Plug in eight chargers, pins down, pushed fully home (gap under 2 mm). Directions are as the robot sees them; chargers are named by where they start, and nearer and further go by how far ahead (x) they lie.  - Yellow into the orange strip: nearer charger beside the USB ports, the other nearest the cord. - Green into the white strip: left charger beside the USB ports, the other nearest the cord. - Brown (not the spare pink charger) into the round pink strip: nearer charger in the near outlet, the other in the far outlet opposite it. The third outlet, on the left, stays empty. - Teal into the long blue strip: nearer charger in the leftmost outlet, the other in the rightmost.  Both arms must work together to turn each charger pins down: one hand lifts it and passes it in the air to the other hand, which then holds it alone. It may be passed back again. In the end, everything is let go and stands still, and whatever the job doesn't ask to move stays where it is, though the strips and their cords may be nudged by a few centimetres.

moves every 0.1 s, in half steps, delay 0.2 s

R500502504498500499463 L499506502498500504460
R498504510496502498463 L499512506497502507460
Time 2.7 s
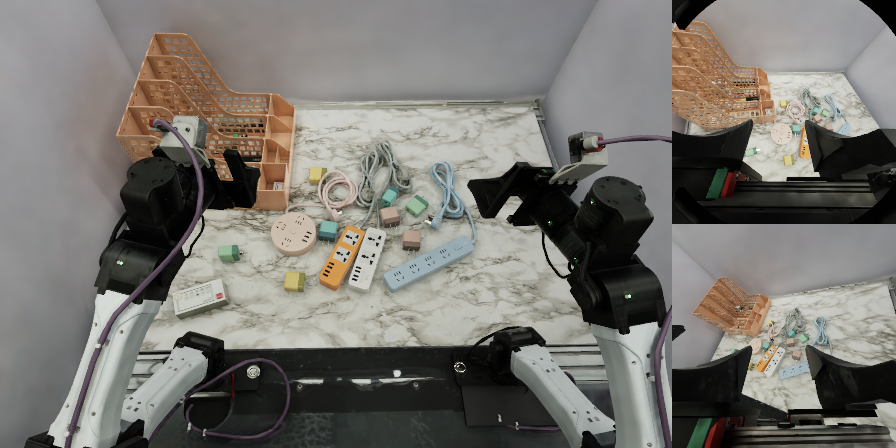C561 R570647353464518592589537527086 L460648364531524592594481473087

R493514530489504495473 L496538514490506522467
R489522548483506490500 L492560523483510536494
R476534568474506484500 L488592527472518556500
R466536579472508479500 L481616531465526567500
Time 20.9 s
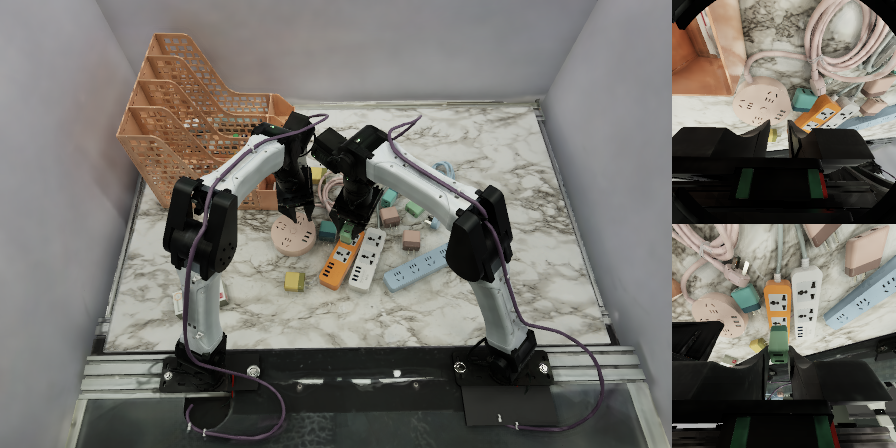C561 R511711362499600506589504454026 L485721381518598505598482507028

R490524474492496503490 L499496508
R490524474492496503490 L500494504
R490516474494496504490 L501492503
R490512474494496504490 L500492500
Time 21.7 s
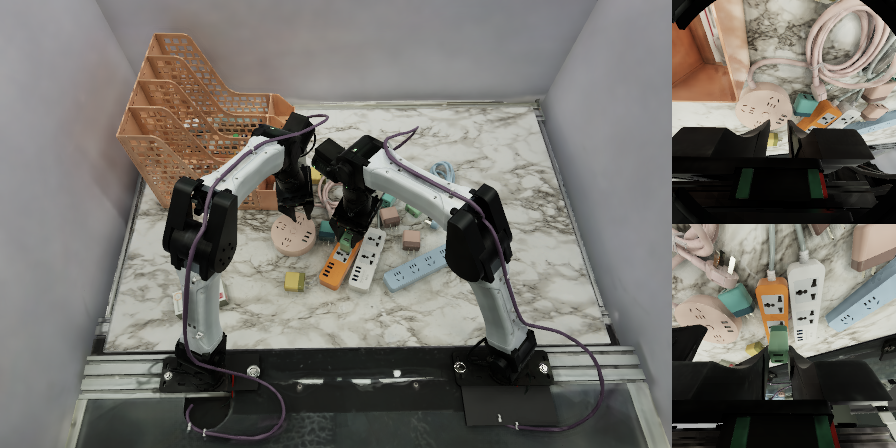C561 R511716361499600504588503453026 L484722383517598509598483507028

R494500475492496503490
R495498478495496502490
R496494485
R500494491
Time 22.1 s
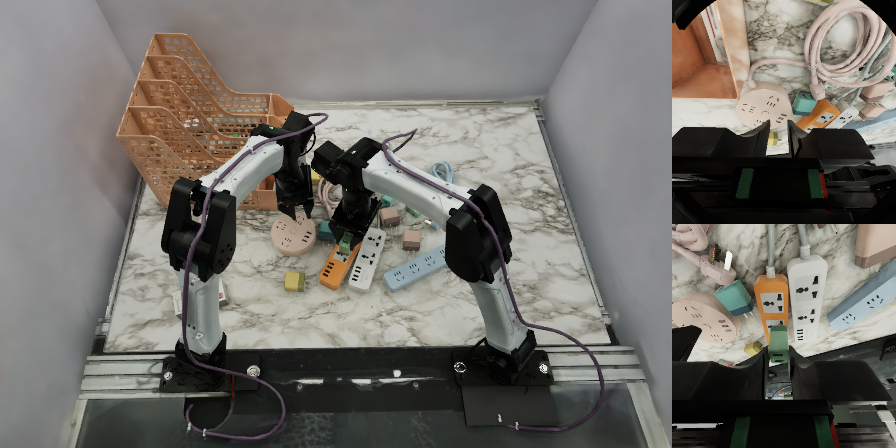C561 R510717359498600502589503454026 L484721383517598509598482507028

R502492496
R502490501
R504490502
R504490502
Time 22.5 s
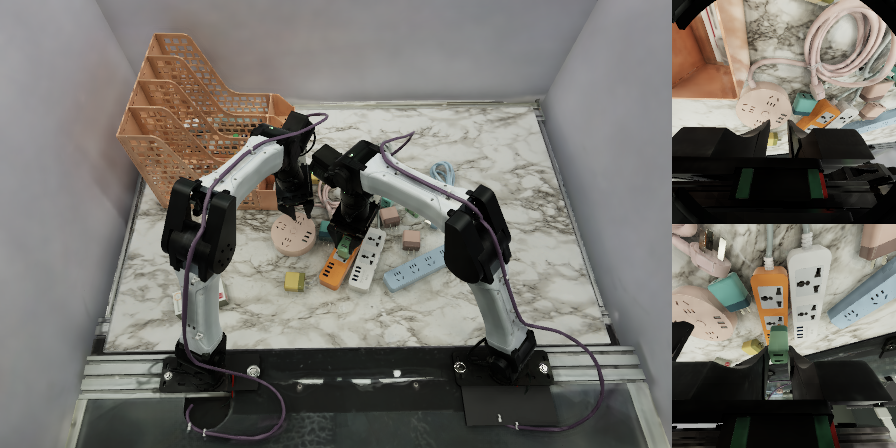C561 R510717358498600501589502455026 L484721383517598509598482507028

R504492502
R502498501
hold
R504504502
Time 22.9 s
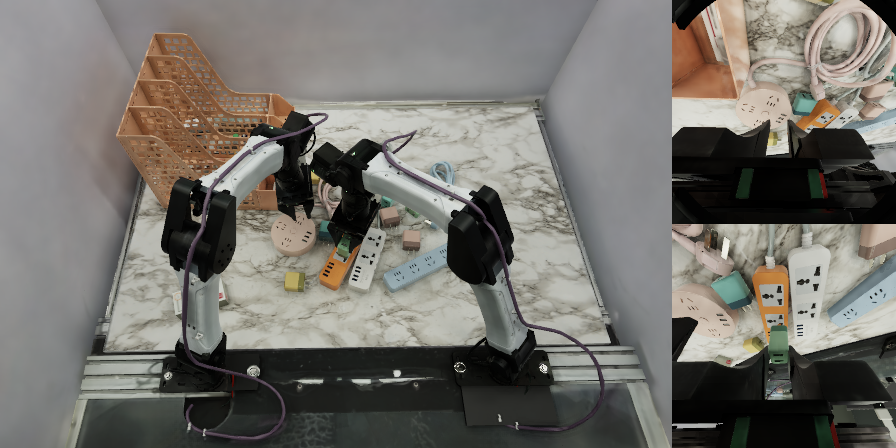C561 R510716358497600502589504455026 L484721383517598509598482507028

R502504501
R502506501
R503508499498498499490
R503512499
R501514498
R499514502
R497512503
R496508505
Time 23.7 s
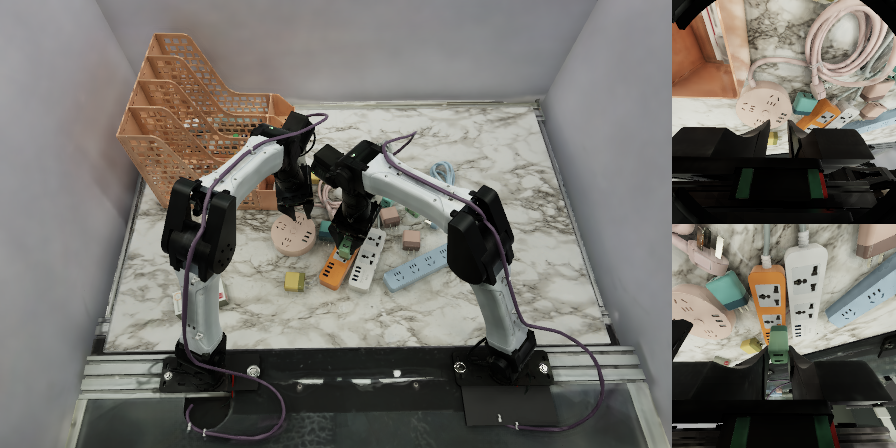C561 R510717357498600501589502455026 L484721382517598509598483507028

R496506505
R496504505
R496504505
R496504505
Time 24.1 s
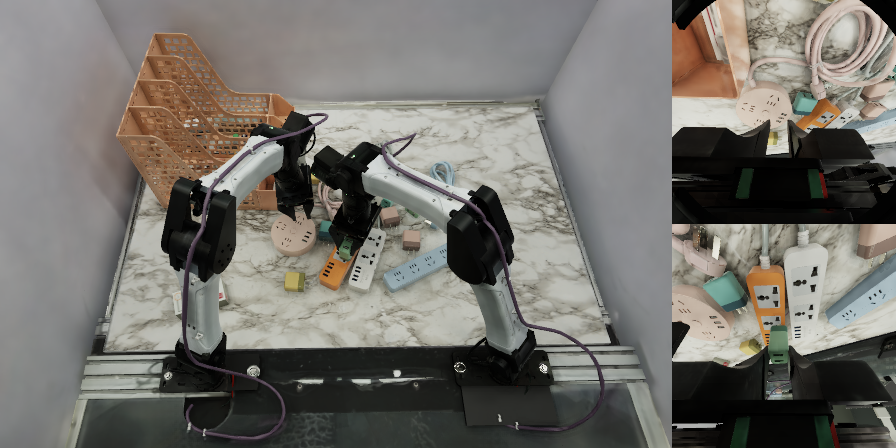C561 R510718357498600501589502455026 L484721382517598509598483507028

R496502505
R497502503
hold
hold
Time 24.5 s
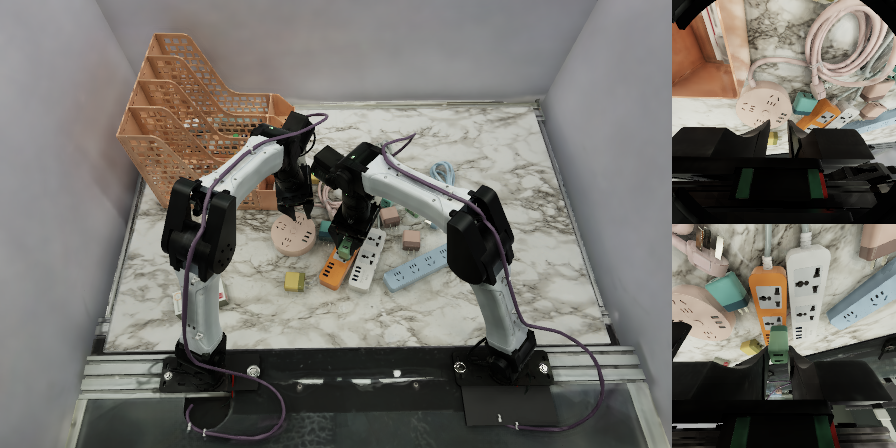C561 R510718357497600501590503456026 L484721382517598509598483507028

hold
hold
hold
hold
R499502502501498498490
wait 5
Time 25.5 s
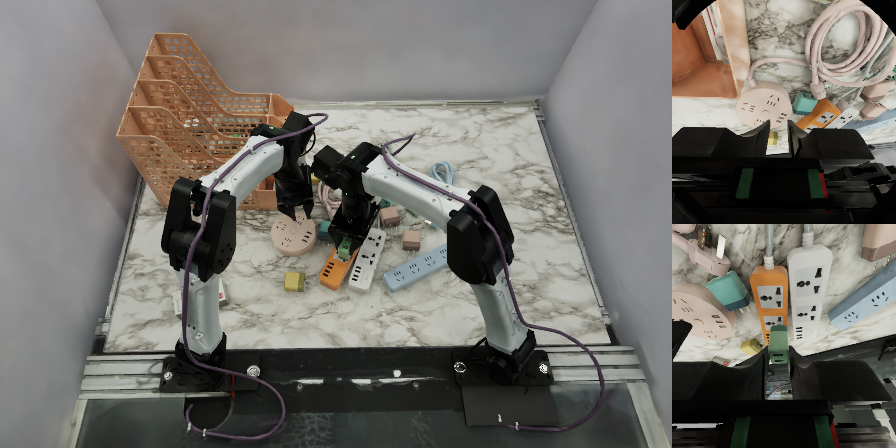C561 R510718357497600501590503456026 L484721382517598509598483507028

R499504502
R500508500
R502512501
R502512501
R502514501
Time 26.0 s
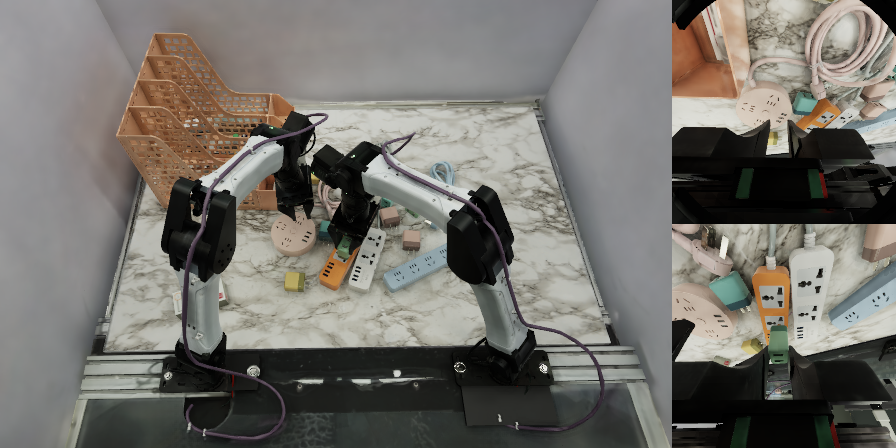C561 R510718358497600501590504456026 L484721382517598509598483507028

R502514501
R502518501
R503524499
R503530499
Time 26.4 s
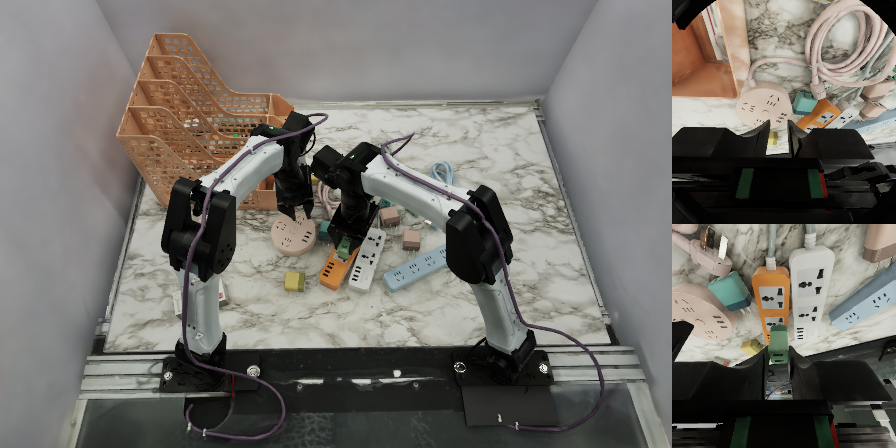C561 R509718358496600502590504456026 L484721382517598509598483507028

R506536496
R506540496
R506534496
R506540496
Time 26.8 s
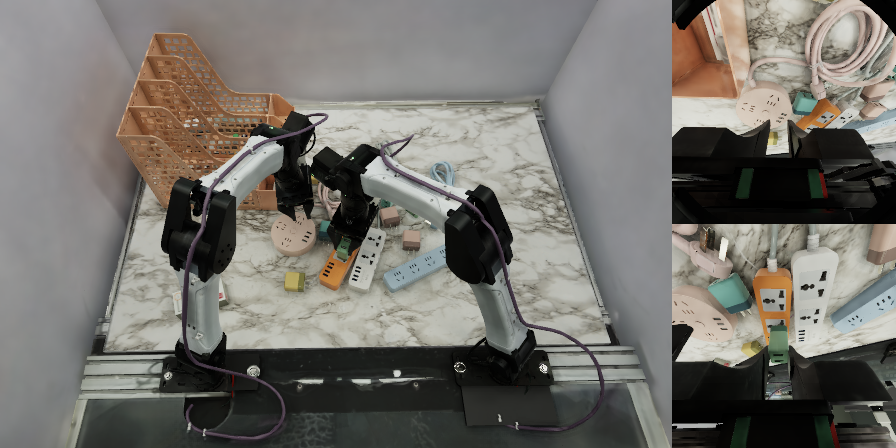C561 R509720358496600502590504456026 L484721382517598509598483507028

R506548496
R506548496
R506556496
R506564496495500496490
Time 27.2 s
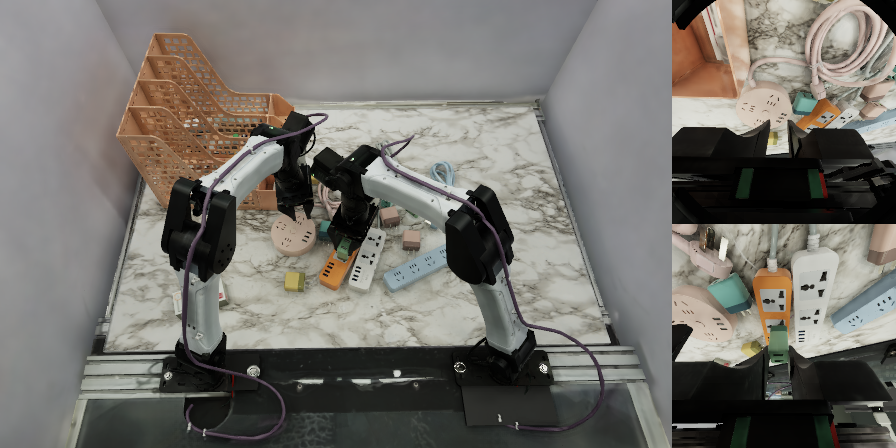C561 R509720358496600502590505457026 L484721382517598509598483507028

R506562496495500496490
R506570496496500494490
R506578496494502493490
R506578496494502493490
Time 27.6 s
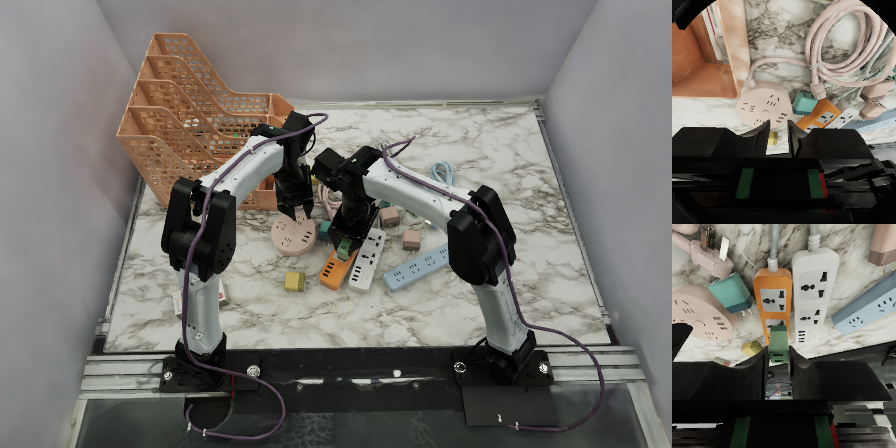C561 R509720358495600503590506457026 L484721382517598509598483507028

R506586496494502493490
R500500500500500500490
hold
hold
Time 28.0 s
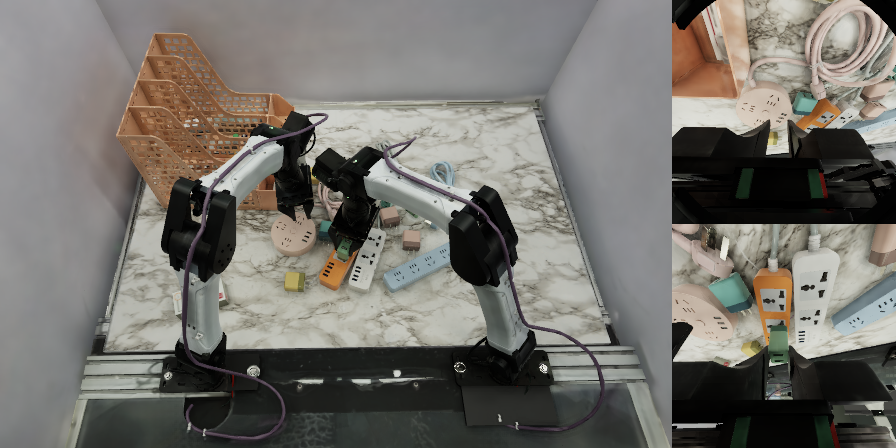C561 R509720358494600504590507457026 L484721382517598509598483507028

R500504500
R501504498
R501504498
R501500498
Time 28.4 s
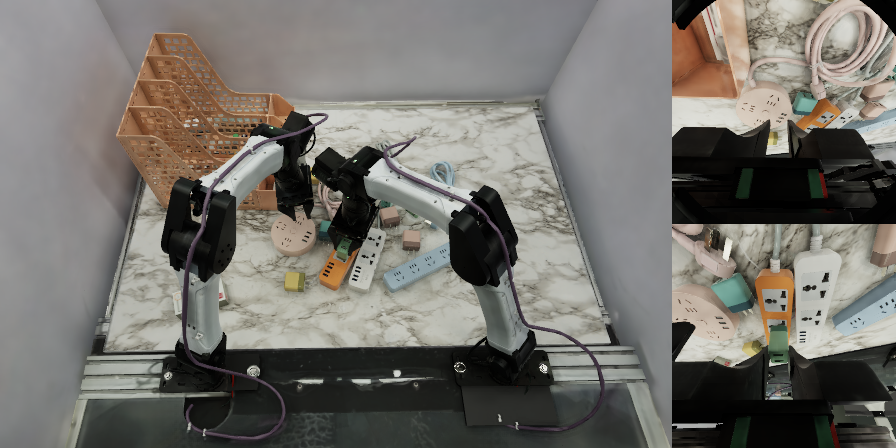C561 R509720358494600504590508457026 L484721382517598509598483507028

R501496498
R504480502
R507466503497502497490
R513456506495504496490
R520452505492506494490
R526466501491506491490
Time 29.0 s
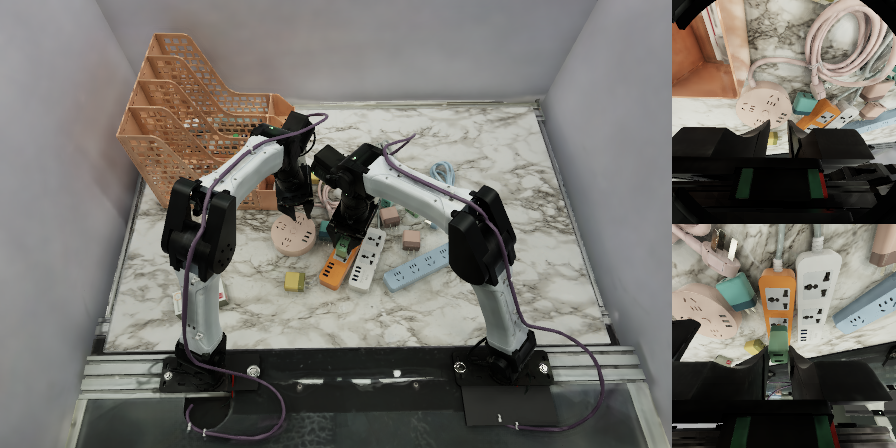C561 R508716359493600505590508457026 L484721382517598509598483507028

R527478495489506491490
R525492494491506491490
R520500494492504494490
R514508493495504498490
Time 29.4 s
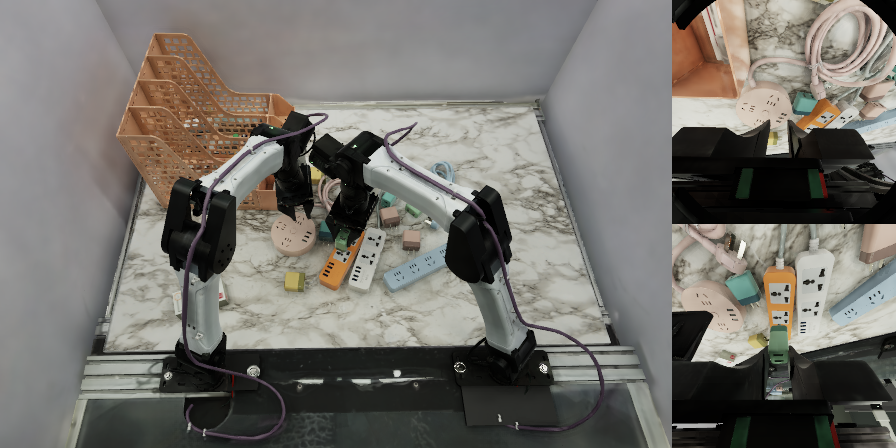C561 R509712360495600503590506457026 L484721382517598509598483507028

R509512495
R509512495
R506516496498502499490
R502518496
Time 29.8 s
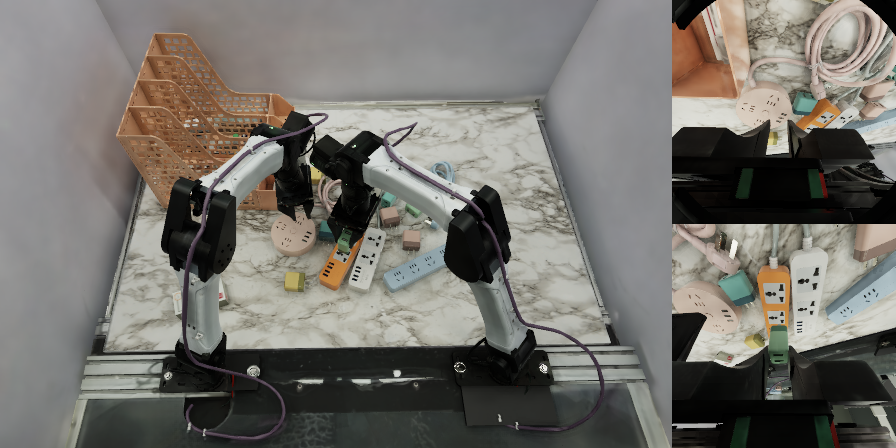C561 R510713359497600501590503456027 L484721382517598509598483507028

R502518496
R502518496
R503514499
R502510501
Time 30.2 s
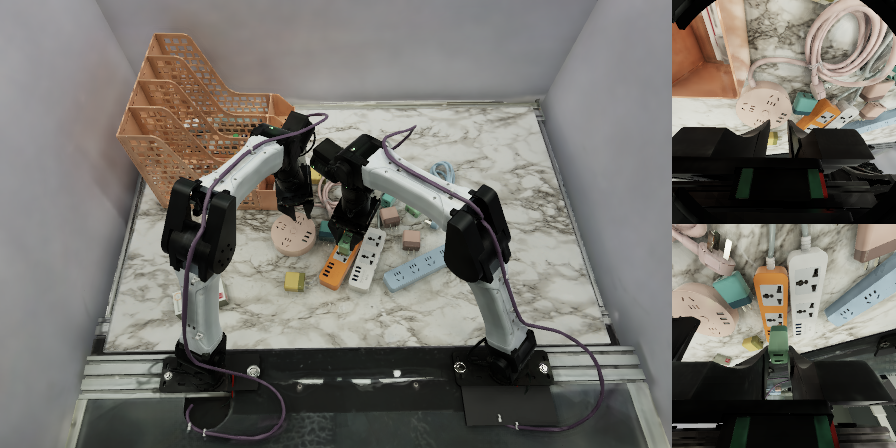C561 R510715358498600500590502456027 L484721382517598509598483507028

R503506499
R503504499
R503502497
R503502497
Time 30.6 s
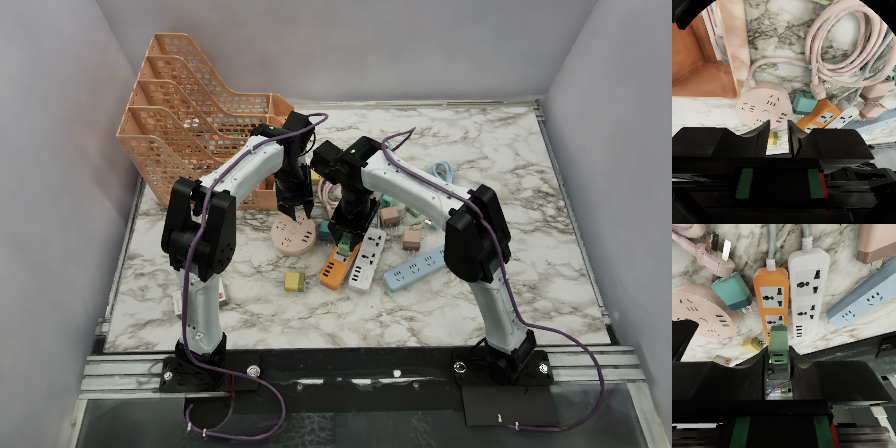C561 R510716359497600500590502456027 L484721382517598509598483507028

R503502497
hold
R502494501
R499490502
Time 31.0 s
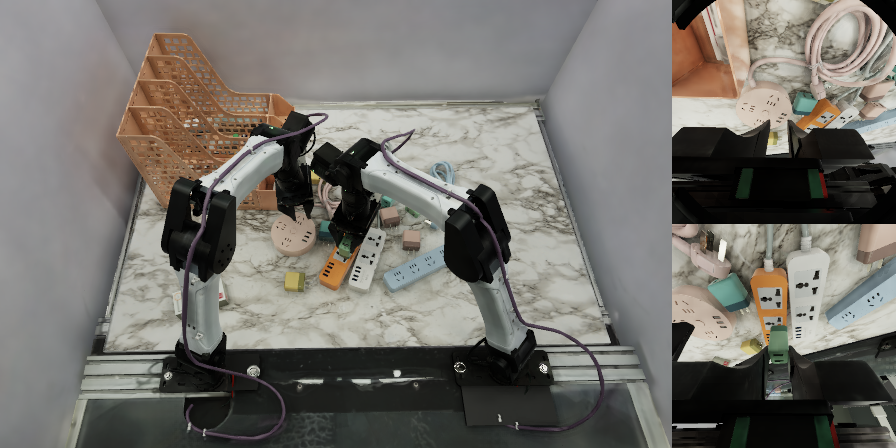C561 R510718358498600500590501456027 L484721382517598509598483507028

R499490502
R499488502
R500490500
R498492499
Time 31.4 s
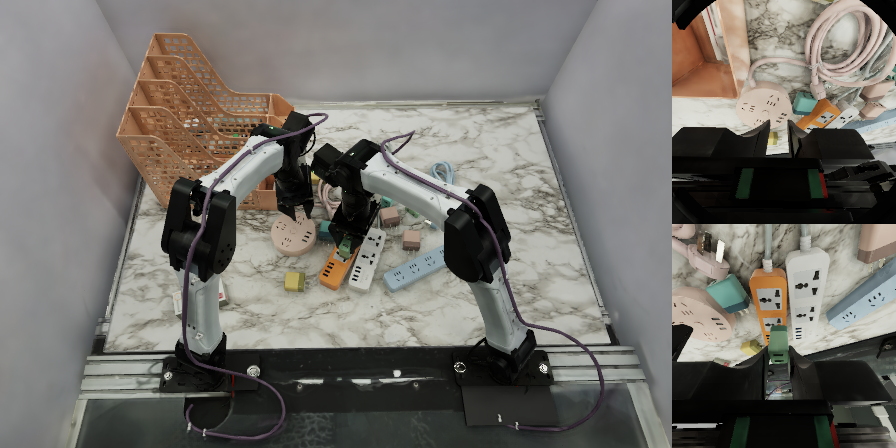C561 R510718358498600500590502455027 L484721382517598509598483507028

R495494496499500502490
R495502496
R495510496
R497514497
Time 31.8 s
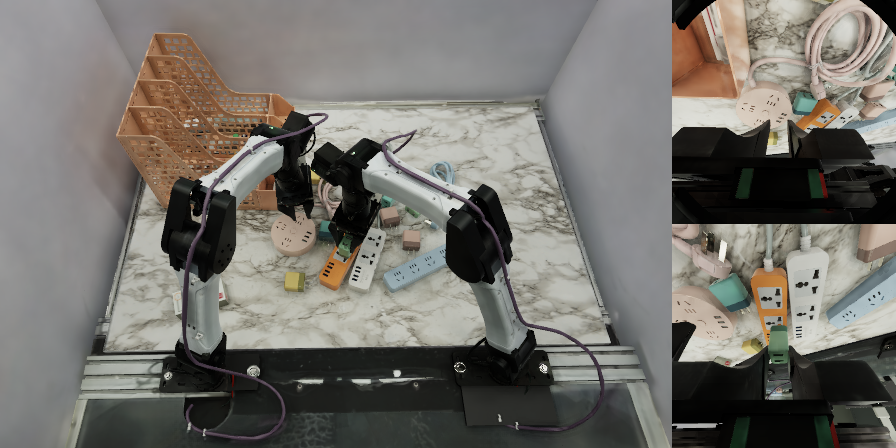C561 R510717358497600500589503455027 L484721382517598509598483507028

R497514497
R496510498
R496506498
R496506498
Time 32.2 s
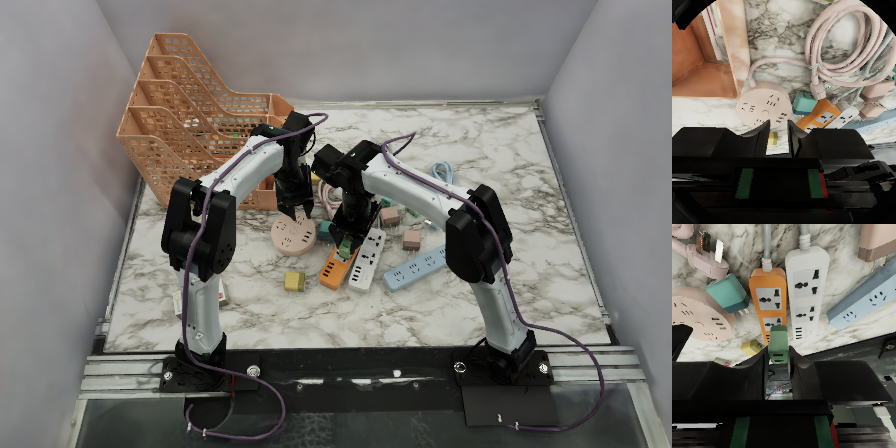C561 R510718358498600500589502455027 L484721382517598509598483507028

R496506498
R496504498
R496504498
R496504498
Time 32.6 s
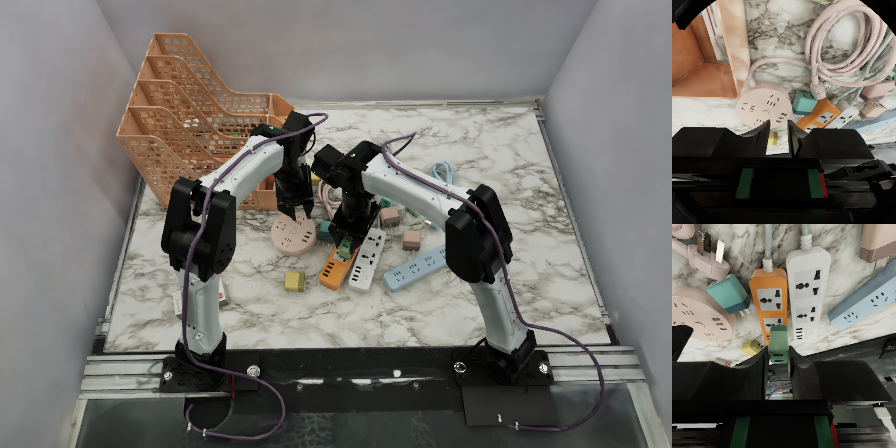C561 R510718358497600500589503455027 L484721382517598509598483507028

R498504499
R498504499
R499504497
R499504497
R499504497
R502504496
R502504496
R502504496
R502502496
R499504497
R499504497
R499506497
R501508498
R501508498
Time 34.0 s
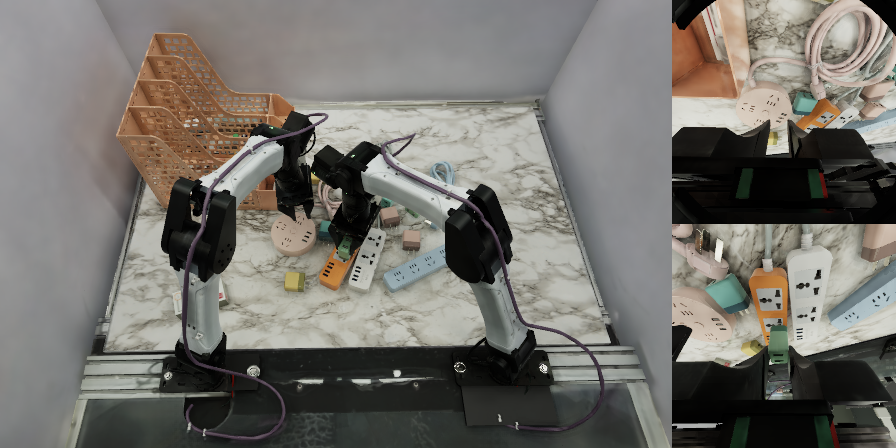C561 R510719358497600500589503455027 L484721382517598509598483507028

R500508500
R500508500
R500510500
R500514500
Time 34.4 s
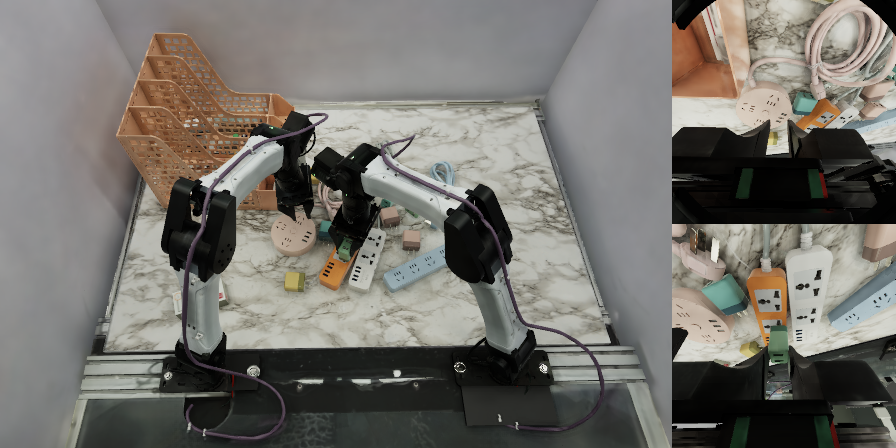C561 R510720358497600500589502455027 L484721382517598509598483507028

R500516500
R499520502
R499524502
R499520502
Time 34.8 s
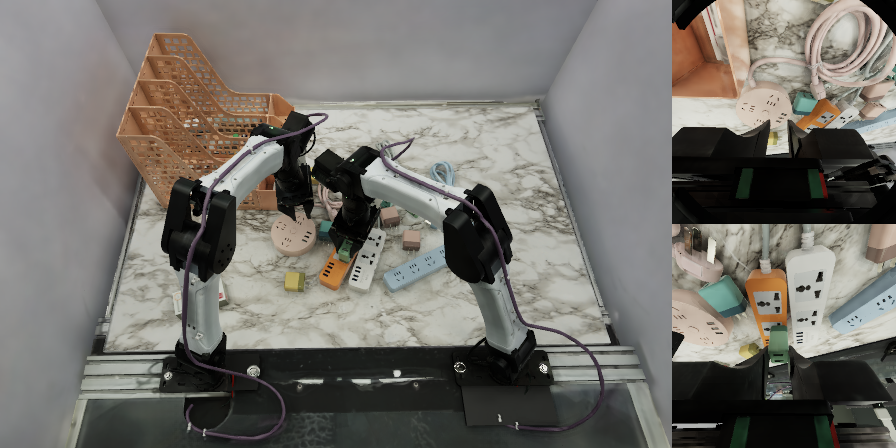C561 R510722357497600500589502455027 L484721382517598509598483507028

R501526498
R503532499
R503532499
R503540499
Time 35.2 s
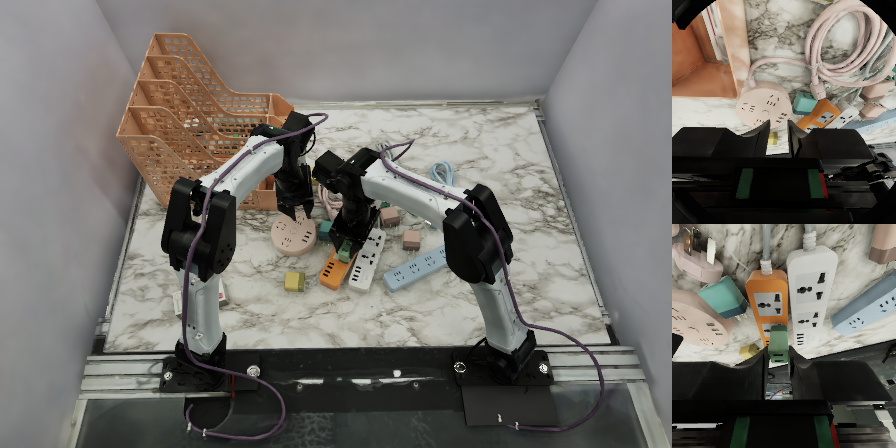C561 R510722357496600500589504455027 L484721382517598509598483507028

R503548499
R503546499
R502554501496498494490
R502562501496498494490
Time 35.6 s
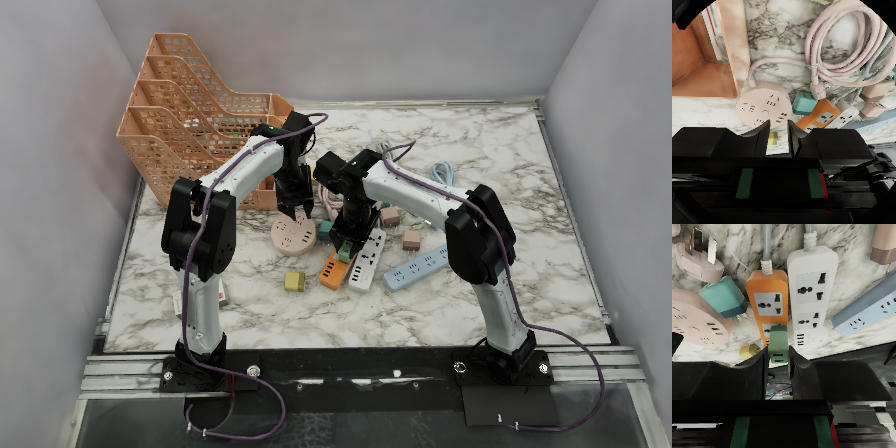C561 R510723357495600501589505455027 L484721382517598509598483507028

R503562499496498494490
R503570499496498494490
R500570500496498494490
R501568498494498493490
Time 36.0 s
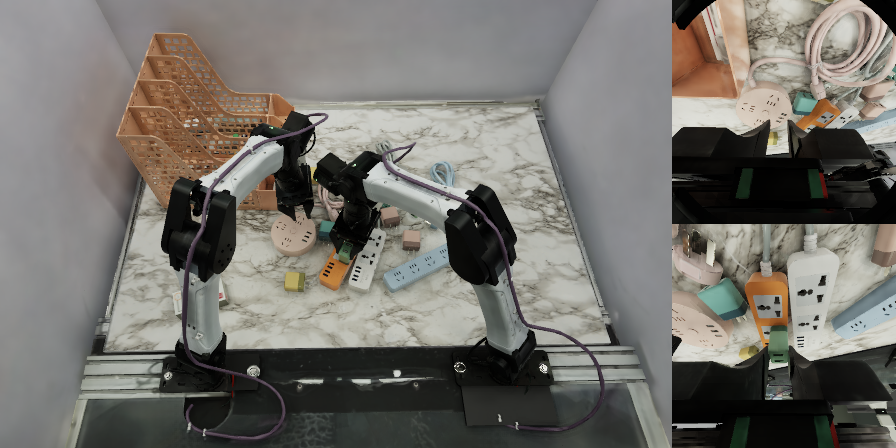C561 R510724357495600502589505455026 L484721382517598509598483507028

R501576498494498493490
R501582498494498493490
R501582498494498493490
R500500500500500500490
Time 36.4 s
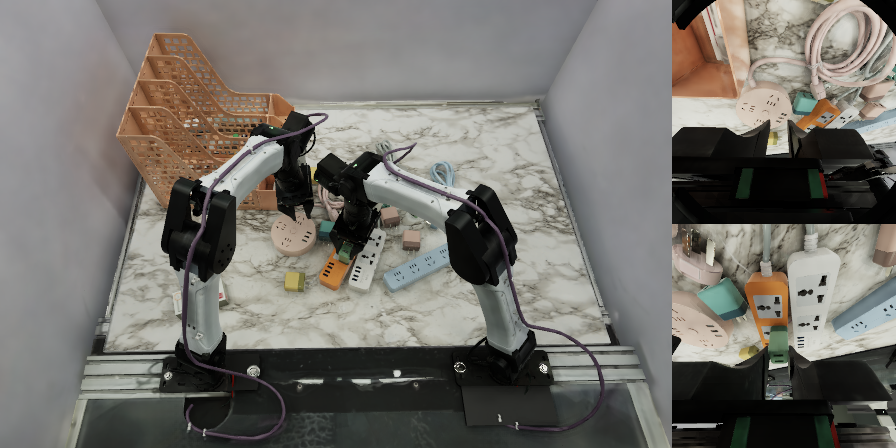C561 R510724357495600502589506455026 L484721382517598509598483507028

hold
hold
hold
L502498496499496497472
L502494495500494496472
